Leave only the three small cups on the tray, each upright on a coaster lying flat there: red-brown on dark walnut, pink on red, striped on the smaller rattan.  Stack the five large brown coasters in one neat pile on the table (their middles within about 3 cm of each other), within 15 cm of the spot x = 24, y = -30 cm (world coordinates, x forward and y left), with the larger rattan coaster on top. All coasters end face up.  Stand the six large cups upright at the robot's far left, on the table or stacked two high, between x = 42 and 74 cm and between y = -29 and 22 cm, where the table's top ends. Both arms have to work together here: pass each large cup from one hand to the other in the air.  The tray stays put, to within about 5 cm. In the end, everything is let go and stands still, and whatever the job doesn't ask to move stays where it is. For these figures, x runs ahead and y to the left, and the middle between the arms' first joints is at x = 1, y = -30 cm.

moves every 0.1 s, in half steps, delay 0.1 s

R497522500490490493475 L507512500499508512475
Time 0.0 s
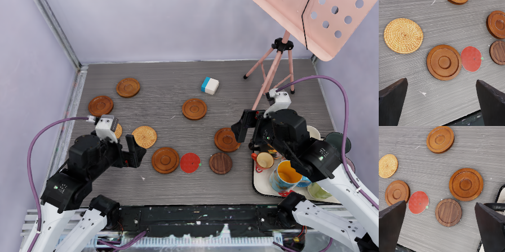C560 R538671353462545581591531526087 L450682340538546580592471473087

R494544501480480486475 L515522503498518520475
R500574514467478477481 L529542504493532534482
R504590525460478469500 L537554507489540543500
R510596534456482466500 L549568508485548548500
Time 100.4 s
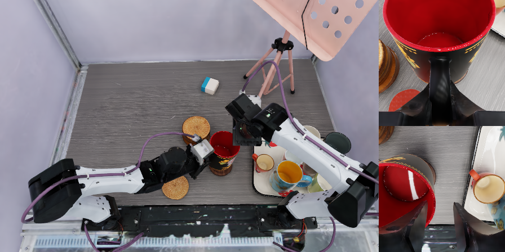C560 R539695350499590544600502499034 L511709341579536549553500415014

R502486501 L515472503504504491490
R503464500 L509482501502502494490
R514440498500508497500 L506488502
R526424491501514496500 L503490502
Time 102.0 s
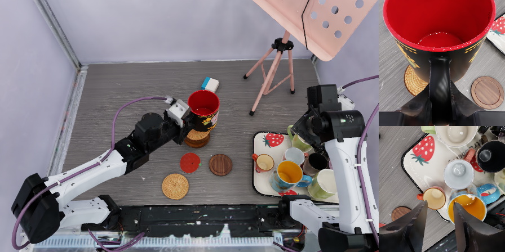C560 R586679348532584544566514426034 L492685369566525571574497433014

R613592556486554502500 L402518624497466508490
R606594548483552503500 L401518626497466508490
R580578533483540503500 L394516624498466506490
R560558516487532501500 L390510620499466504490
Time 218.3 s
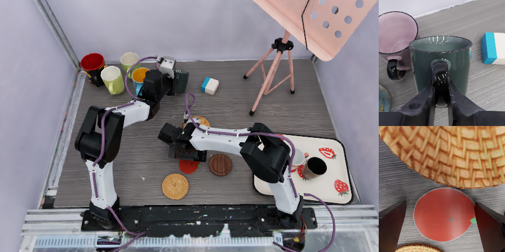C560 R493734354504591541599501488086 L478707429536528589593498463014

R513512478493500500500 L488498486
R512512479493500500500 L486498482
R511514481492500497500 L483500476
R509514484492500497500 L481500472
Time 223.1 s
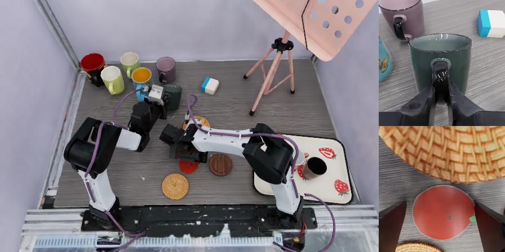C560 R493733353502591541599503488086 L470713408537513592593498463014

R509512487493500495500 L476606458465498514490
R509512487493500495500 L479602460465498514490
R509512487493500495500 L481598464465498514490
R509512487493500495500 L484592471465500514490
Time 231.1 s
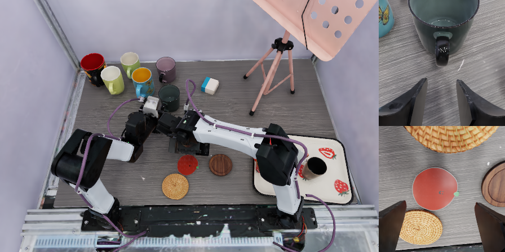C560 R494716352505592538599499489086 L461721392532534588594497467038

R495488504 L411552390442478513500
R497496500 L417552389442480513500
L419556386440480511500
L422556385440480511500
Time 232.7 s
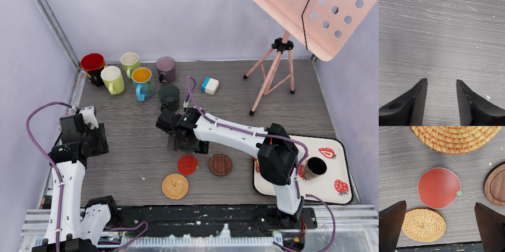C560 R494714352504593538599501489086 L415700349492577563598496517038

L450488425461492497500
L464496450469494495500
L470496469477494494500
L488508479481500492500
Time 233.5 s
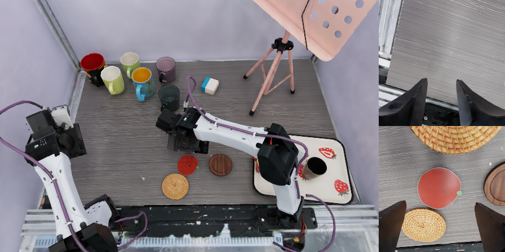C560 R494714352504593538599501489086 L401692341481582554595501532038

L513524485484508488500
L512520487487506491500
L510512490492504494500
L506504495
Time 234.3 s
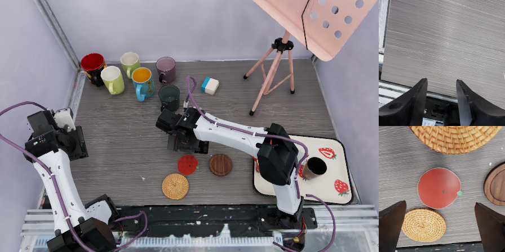C560 R493714352504593538599501489086 L403695339487586549596498529038

R483518513504498508500
R464536526508498516500
R467570528510498514500
R484602523504498508500
R505608511500500497500
R515594506497500493500
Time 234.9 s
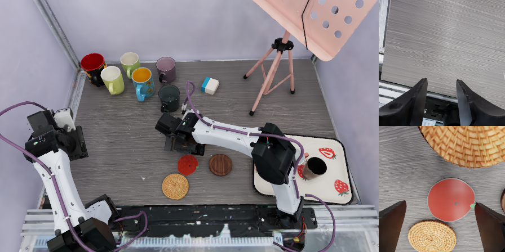C560 R490723355499592540599506488086 L403695339487586549596498529038

R516564502496500495500
R518544498496498495500
R519530494
R518526488496500495500
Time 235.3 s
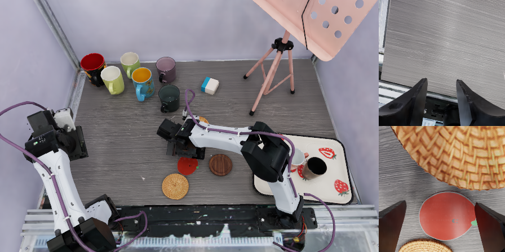C560 R491731355501592539599504488086 L403695339487586549596498529038

R518524478496500495500
R514520473496500495500
R513520468
R510516465
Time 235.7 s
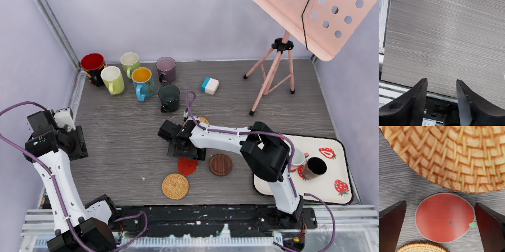C560 R492733354503592538599503487086 L403695339487586549596499529038

R510514465
R512514467498496496500
R514512473
R516512474
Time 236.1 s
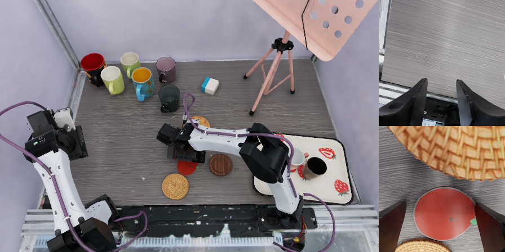C560 R491734352503592539599502487086 L403694339487586549596499529038

R516512474
R515512476
R515512476495498497500
R516512474495498497500
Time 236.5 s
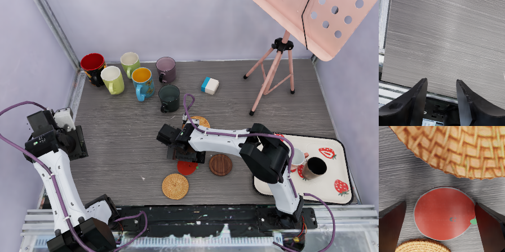C560 R491734352503592539599503488086 L403694339487586549596499529038

R515512476495498497500
R512512479495498497500
R510512485493500495500
R509512487493500495500
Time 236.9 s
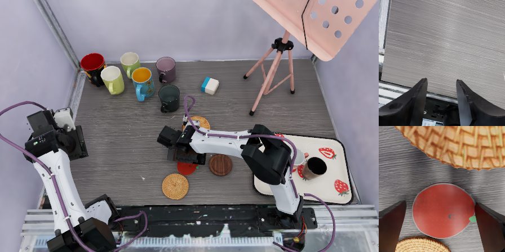C560 R491733351502591540599503488086 L403694339487586549596499529038

R509512487493500495500
R511512488495500494500
R510512490496500495500
R510512490496500495500
R510512490496500495500
R510512490496500495500
R510512490495500497500
R510512490493500495500
R510512490495500497500
R509512491495500497500
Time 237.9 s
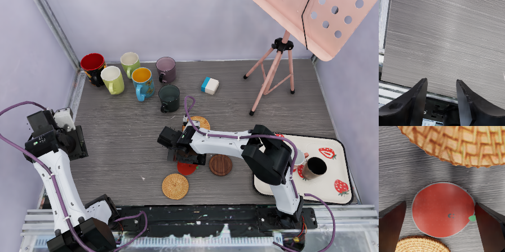C560 R491733350502591540599503488086 L403694339487586549596498529038

R509512491496500495500
R509512491496500495500
R509512491496500495500
R509512491496500495500
R509512491495500497500
R509512491496500495494
R509512491496500495494
R509510491495500497489
R505510493495500497489
R503510492494500498489
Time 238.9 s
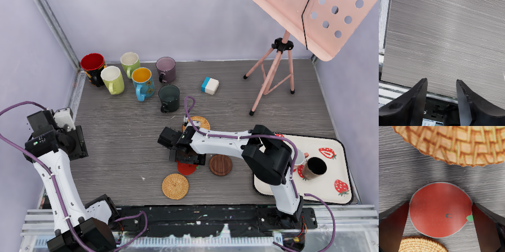C560 R492734350503592540599502488077 L403694339487586549596498529038

R501510496497498498489
R500510497497498498489
R498510499498498499491
R499510502498496499495
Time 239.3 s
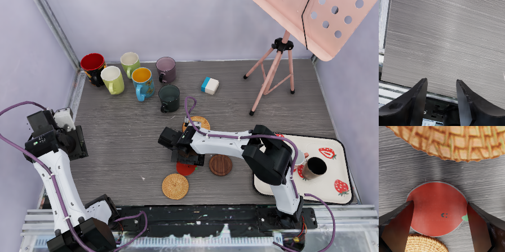C560 R493734349503592539599502487066 L403694339487586549596498529038

R499510502
R499510502
R499508502
R499510502
R499510502
R499510502
R499510502
R499508502
R499510502
R499502502
R499496502
R499488502
R499480502
R499460502
R499440502
R499428504
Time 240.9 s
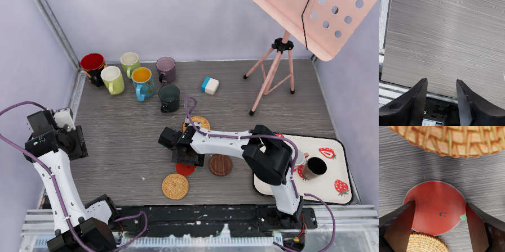C560 R493733348504593536599501486063 L403694339487586549596498529038

R490418515506496502500
R479422527511498508500
R472428532515498510500
R474440530515498513500
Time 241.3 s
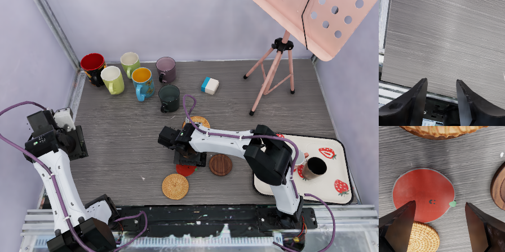C560 R496730345509595531599495487063 L403694339487586549596498529038

R472444532515498513500
R468444534517498514500
R468444534517498514500
R471448533517498514500
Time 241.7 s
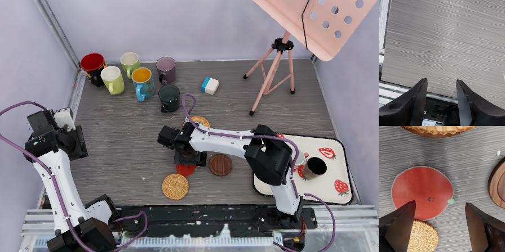C560 R496729345509595531599495487063 L403694339487586549596498529038

R483460527515498510500
R493476520511498505500
R497492515509498501500
R499504512
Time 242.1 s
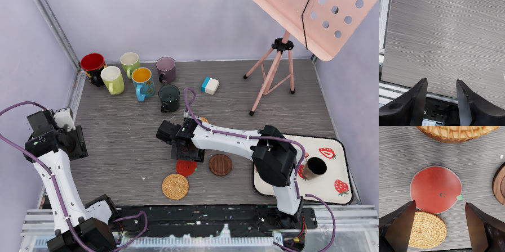C560 R493723348504593536599501488063 L403694339487586549596498529038

R498506506
R498506503
R500506500
R500506500
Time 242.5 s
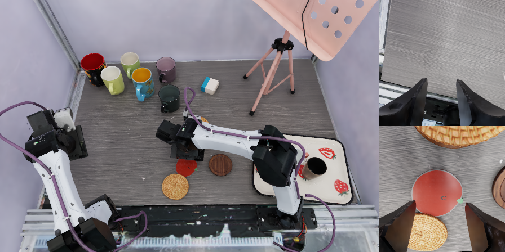C560 R493722349503592538599501489063 L403694339487586549596498529038

R501508498
R502506497
R502506497
R504506498
R504506498
R504506498
R511512498497524498524
R518516498494546498524
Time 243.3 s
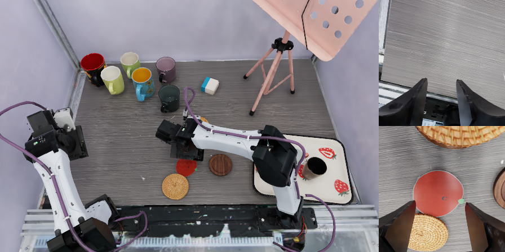C560 R492722349503592539599502488065 L403694339487586549596498529038

R522522503492564497518
R521526508493576495500
R510528520496570499500
R503530527497560500500
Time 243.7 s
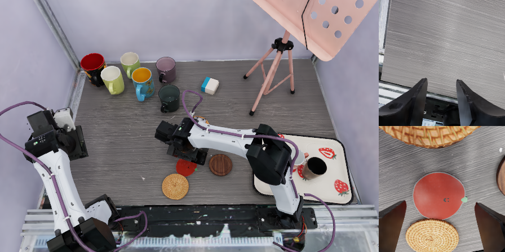C560 R493725349512593534594501465086 L403694339487586549596498529038

R500538524499536502500
R494544518500516500500
R503540507
R510536500498504496500
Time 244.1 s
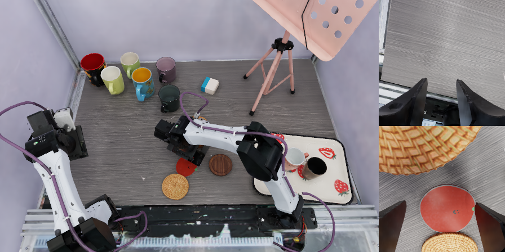C560 R492730352516593532587502450086 L403694339487586549596498529038

R516530492496504492500
R516524484494504491500
R512522479496504492500
R509520474496504492500
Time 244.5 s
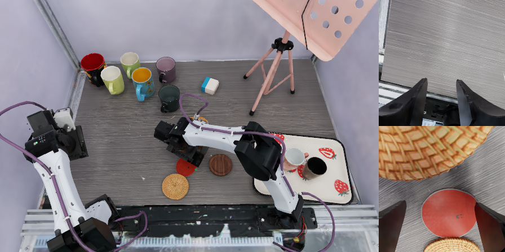C560 R491732352516593532586503450086 L403694339487586549596498529038

R507518473496504492500
R503518468496504492500
R505520469496502492500
R507520473494500491500
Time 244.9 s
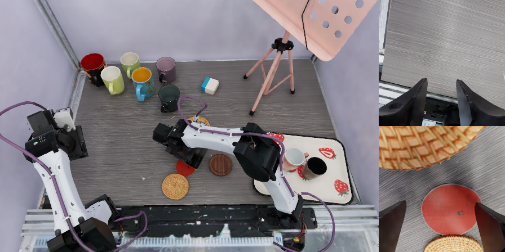C560 R490733351515593532586503449086 L403694339487586549596498529038

R512518479496500492500
R514518483494502491500
R515516486496502492500
R515516486496502492500
R515516486496502492500
R515516486496502492500
R515516486496502492500
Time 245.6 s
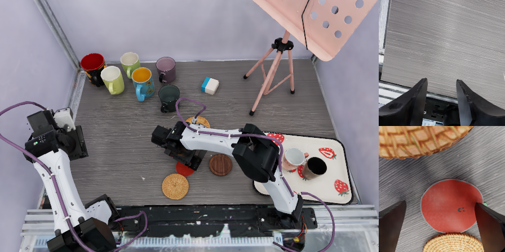C560 R489733349516593532586503449086 L403694339487586549596498529038

R515514486496502492500
R514514488496500492500
R513514489495500494500
R511514491495500494500
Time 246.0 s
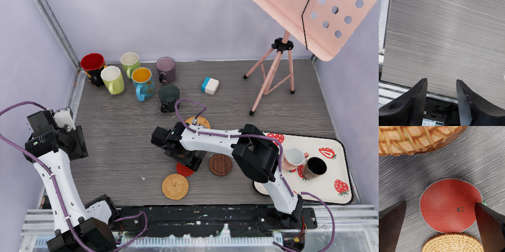C560 R490733349517593532586502449086 L403694339487586549596498529038

R510512493496500495500
R509512494496500495500
R509512494
R509512494
R507512493
R506512495
R506512495
R506512495
R506512495
R506512495
R506510495
R506512495
R506504495
R508496496
R510490500
